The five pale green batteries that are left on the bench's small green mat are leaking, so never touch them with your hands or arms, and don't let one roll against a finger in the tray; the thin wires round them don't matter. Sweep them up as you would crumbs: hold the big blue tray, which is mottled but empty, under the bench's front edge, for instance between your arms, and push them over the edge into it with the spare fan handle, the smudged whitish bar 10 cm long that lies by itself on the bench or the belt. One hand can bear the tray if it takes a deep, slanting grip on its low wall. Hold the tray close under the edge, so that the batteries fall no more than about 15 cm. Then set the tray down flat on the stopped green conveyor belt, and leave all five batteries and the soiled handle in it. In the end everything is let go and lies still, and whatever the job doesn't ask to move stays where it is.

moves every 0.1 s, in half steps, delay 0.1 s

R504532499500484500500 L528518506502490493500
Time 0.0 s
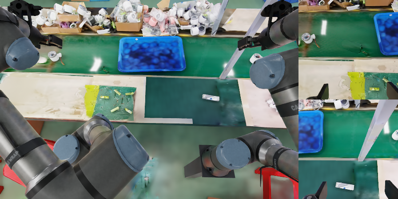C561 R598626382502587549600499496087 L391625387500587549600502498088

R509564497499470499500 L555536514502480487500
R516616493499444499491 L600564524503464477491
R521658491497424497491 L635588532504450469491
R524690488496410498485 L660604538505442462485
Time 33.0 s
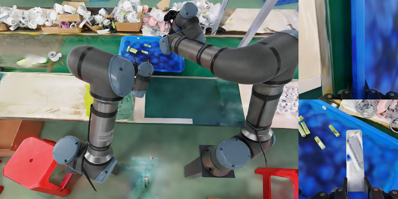C561 R525691465480591537588501548028 L491731438504580560505440580018

hold
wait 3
R501526501 L500500497500498500514
R503552503 L500498497500498500507
R503588506 L500496497500498500510
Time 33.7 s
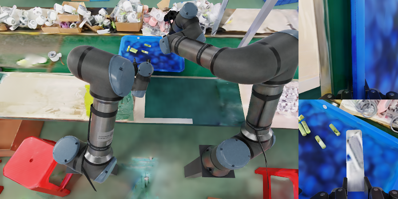C561 R525692465480591537588501548028 L491731439504580560505439579018

R504618507 L500494494500500500510
R504634507 L499474482500500500510
R504640507 L498458466
R503638506 L496436449499500501505
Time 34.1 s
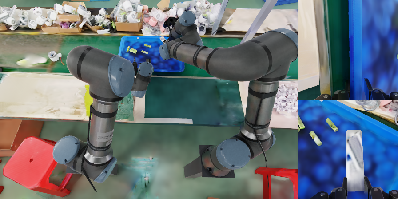C561 R525703466480591537588500548028 L492730438504579561504439579027

R501632504 L496418438
R501622501 L495394425499500501515
R501614501 L494376418500500500515
R500594500 L494362412500500500525
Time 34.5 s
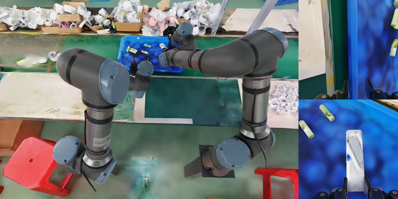C561 R526719467480591537588500548028 L491720432504579561505439579030

R500576500 L492354411499500499523
R501552499 L495388431499500499517
R501534499 L494424450497500500512
R501520499 L497458470499500501506
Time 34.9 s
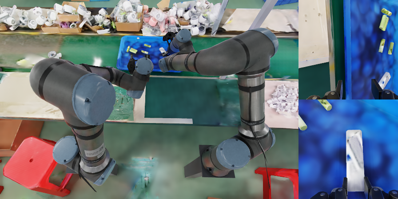C561 R526728467480591537588500548028 L491704422504579561504439579051

R500512500 L498482483
R500508500 L499494490
R500506500 L499498493
L499502496
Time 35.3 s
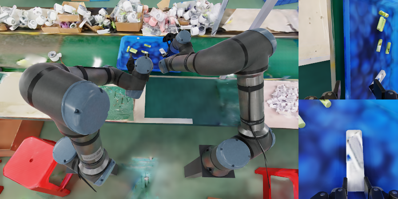C561 R526730467480591537588500548028 L490700420504579561504439579054

hold
hold
R500498500500500500517 L499478487500502500507
R500496500500500500516 L498452474500502500507
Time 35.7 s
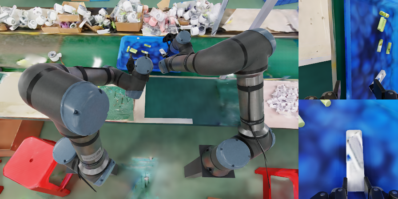C561 R526731467480591537588500548028 L490700419503580560505440580054

R500496500500500500516 L499454476500502500507
R500494500500500500516 L501462480500500500507
R500466500500500500516 L500476489
R500436500 L500488494
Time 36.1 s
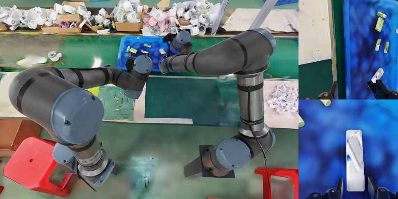C561 R526731466480591536588500548043 L490695416504580560505440580062

R503398494 L500494497
R507370487
R522354460503500500505
R537344432503500500505
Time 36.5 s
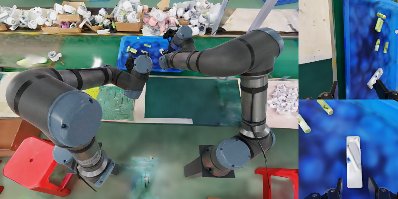C561 R526721466480591536588500548044 L490694416503580560505440580062

R554344402501500499510
R564346381500500500510
R570348370500500500513
R574352363500500500510
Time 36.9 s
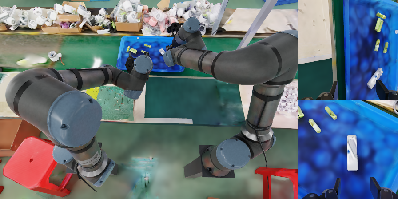C561 R531702456480591537588500548050 L490694415503580560505440580062

R567368376500500500511
R560384388500500500508
R543420421500500500506
R528448448
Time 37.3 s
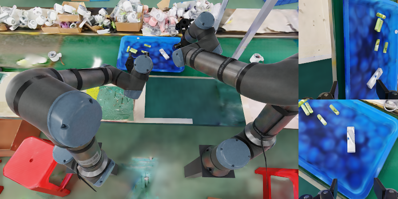C561 R540685441480591537588500547059 L490694416503580560505440580062

R516472471
R507486485
R504494493
R502496496
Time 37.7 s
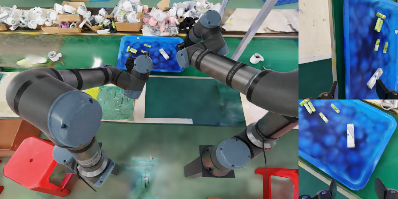C561 R542681436480591537588500547062 L490694416503580560505440580062

hold
hold
hold
hold
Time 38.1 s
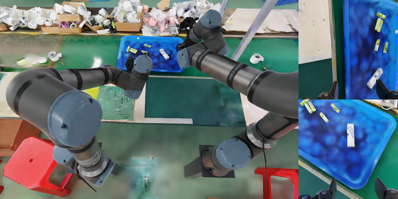C561 R542680436480591537588500547062 L490694416503580560505440580062

hold
hold
hold
hold
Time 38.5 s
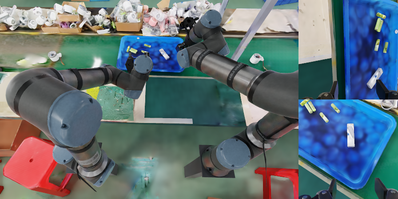C561 R542680436480591537588500548062 L490694416503580560505440580062

hold
hold
hold
hold
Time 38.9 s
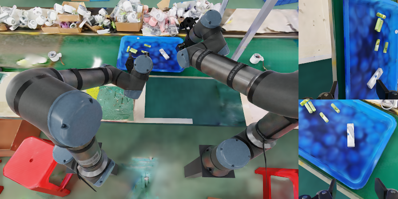C561 R542680436480591537588500548062 L490694416503580560505440580062

hold
hold
hold
hold
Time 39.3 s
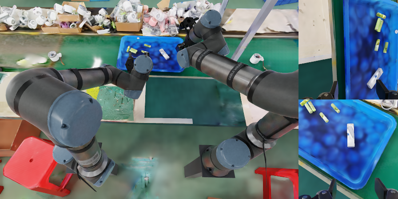C561 R542680436480591537588500548062 L490694416503580560505440580062

done
